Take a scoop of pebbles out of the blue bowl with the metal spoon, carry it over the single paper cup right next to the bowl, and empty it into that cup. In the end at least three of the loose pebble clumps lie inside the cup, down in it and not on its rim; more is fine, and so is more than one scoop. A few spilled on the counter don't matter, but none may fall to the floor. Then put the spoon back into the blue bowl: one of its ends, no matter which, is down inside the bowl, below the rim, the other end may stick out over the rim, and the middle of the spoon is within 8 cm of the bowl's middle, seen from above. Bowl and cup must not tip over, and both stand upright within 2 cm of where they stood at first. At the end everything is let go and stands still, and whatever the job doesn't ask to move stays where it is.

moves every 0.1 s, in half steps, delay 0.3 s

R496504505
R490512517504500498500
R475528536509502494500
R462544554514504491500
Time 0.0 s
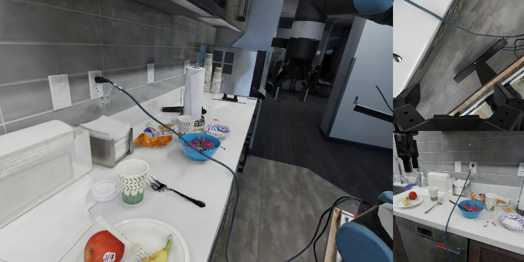C523 R569535401499600498598501521085

R446560565518506489500
R434572570523506490500
R420582570527506491500
R409590564530508493500
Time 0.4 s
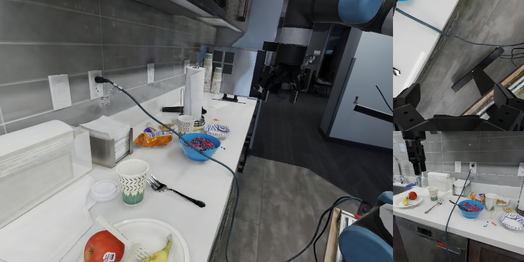C523 R564540408502600506598497519085

R401596555532508494500
R397600543534510498500
R397602527534510501500
R399600511535510504500
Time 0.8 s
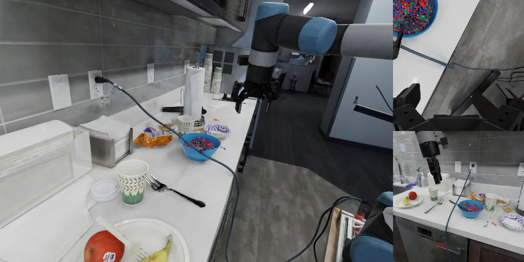C523 R549554421507597524599489513085

R406594499534510508500
R417588487533508510500
R430578477529508512500
R443570472523506510500
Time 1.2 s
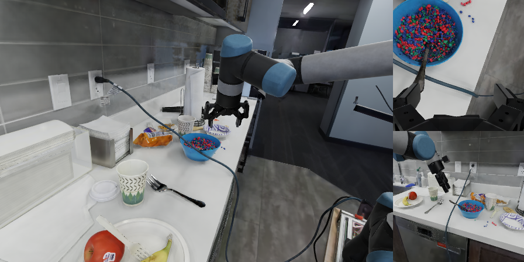C523 R530571427508589545599489504085

R456556472518506509500
R470546477514504508500
R483530482509502504500
R496518489
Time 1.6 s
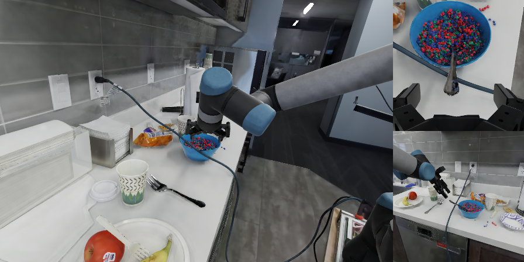C523 R517583424504580560600497498085

R502510494
R502510497
R502510497
R502506497
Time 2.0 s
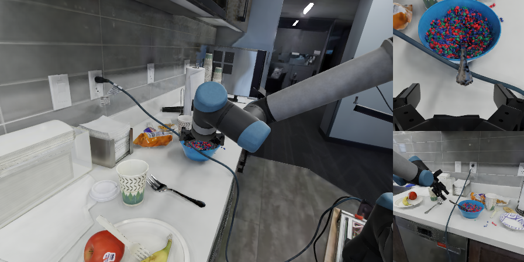C523 R513587421502576565600501496085

hold
hold
hold
hold
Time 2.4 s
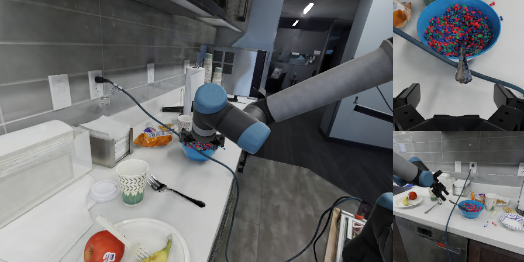C523 R513588421502576565600500496085

R502504507500500500460
R506510512500502500460
R507514518500502500461
R508514516500502500476
R508512516500500500491
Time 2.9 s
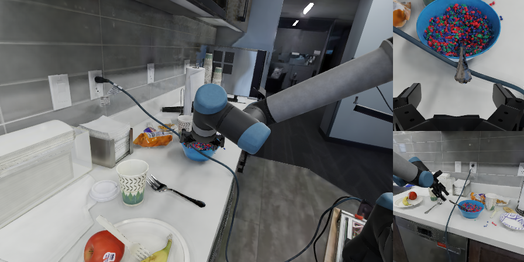C523 R514588421502576565600500496076

R506510515
R505510514
R504508511
R503508510
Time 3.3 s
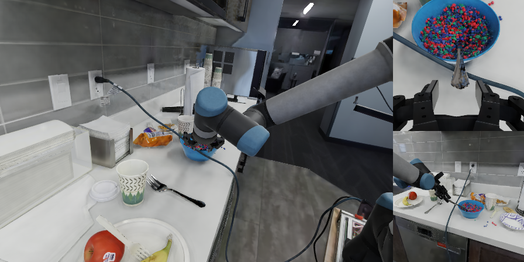C523 R515590424503576565600500496044

R503508510
R502510511
R503508510
R503508510
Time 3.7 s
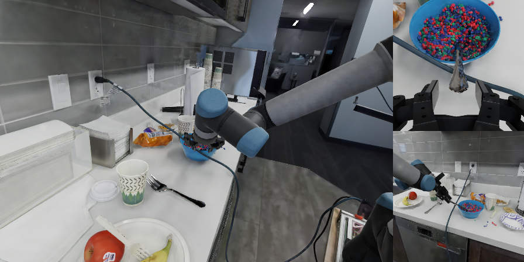C523 R515591425503576565600500496044

R503506510
R503506510
R501506508
R502506507
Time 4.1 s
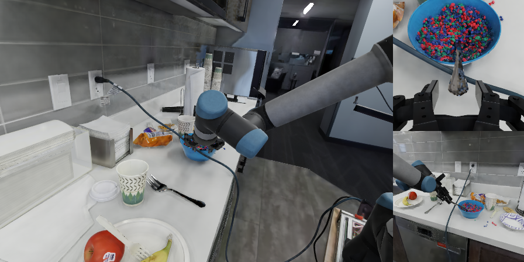C523 R515593426503576565600500496044

R502506507
R501506508
R501506508
R501506508
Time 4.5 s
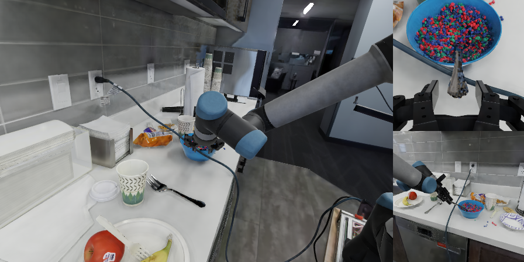C523 R516593427503576565600500496044

R502504507
R501506508
R501506508
R501506508
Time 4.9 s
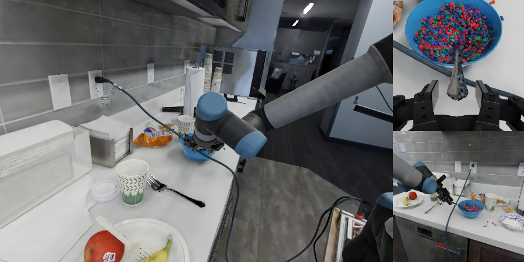C523 R516594428503576565600500496044

R501502506
R502502504
R502502504
R502502504
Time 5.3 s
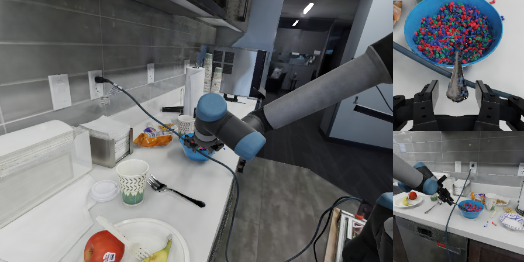C523 R516595428503576565600500496044

hold
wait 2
R500500500500502500460
R500500500500502500460
R500500500500500500460
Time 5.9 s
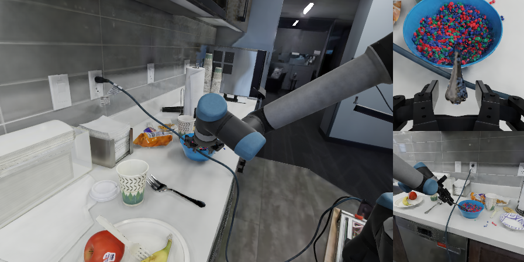C523 R516595429503576565600500496044

R497498500500500500473
R498500499500500500478
R500498500500500500478
R500500500500500500478
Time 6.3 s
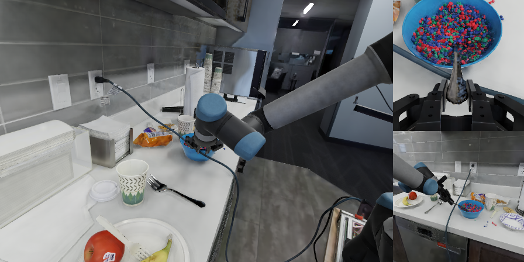C523 R516595429503576565600500495023

hold
hold
hold
hold
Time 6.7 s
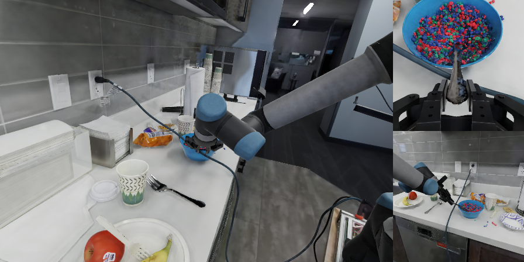C523 R516595429503576564600500495023

R500486497506500499490
R498474493513500500490
R497466490518500499490
R497466490518500499490
R497466498516500499490
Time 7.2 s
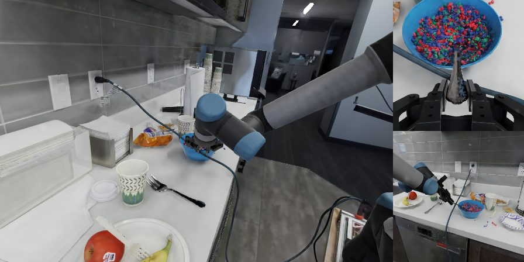C523 R516594429504575566600500495023

R496468502514500501490
R492466507514500501490
R492466507513500500490
R490468510507500500490
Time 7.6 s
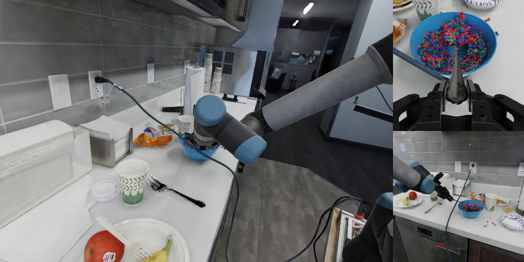C523 R515588428504568573600500495023

R490472513
R489470514502498501490
R492470517
R491470518503500500490
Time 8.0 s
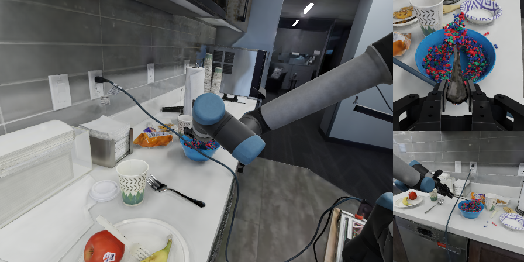C523 R514583429504563578600500495023

R490470523
R487472523
R489474524
R488480526
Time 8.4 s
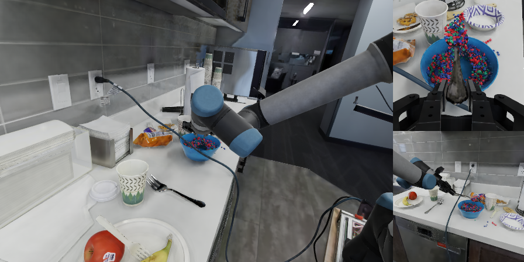C523 R512578432504562578600500495023

R488484529
R487488530
R487488528
R485492529
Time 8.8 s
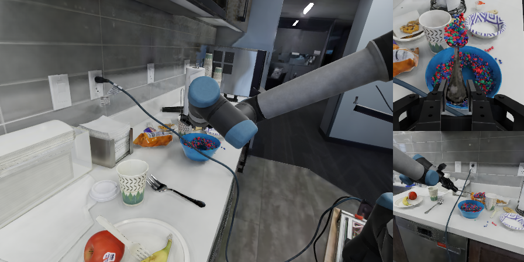C523 R510574436504562579600500495023

R484494531
R486498532
R486498532
R486500532
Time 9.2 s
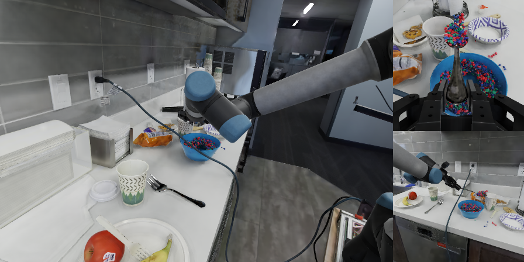C523 R508572441504562579600500495023

R485500534
R486500532
R487500530
R491500521
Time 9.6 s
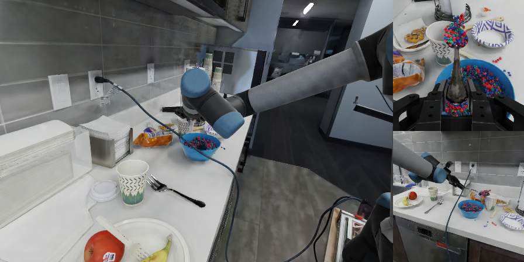C523 R505571446504562579600500495023

R493496520
R493494520496500502490
R490494523
R491496521494500501490
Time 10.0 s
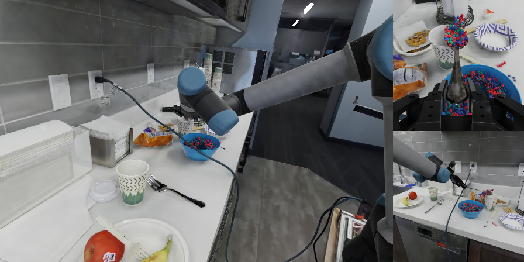C523 R503571450504562578600500495023

R493494520
R495494516496500499490
R496496515496500499490
R497498510
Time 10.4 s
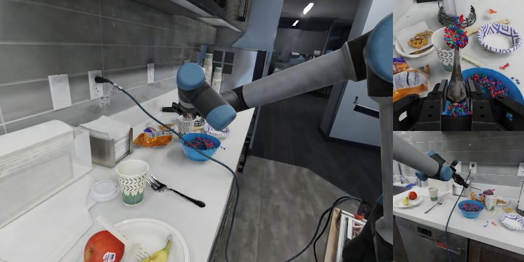C523 R501570454503564577600500495023

R495492516492502501490
R494486521489502502490
R492480527484500501490
R494482521489500502490
